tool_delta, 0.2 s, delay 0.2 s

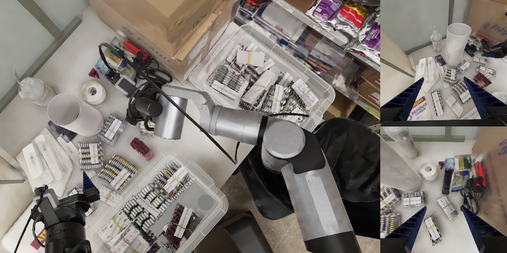R -161 995 234, -47 82 33, 57 0 82, 91. L -332 897 -18, -29 57 77, 94 1 34, 103. Camera 1105, 0 99 14, 100 0 0

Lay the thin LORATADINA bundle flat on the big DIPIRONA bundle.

R483503533500500500499
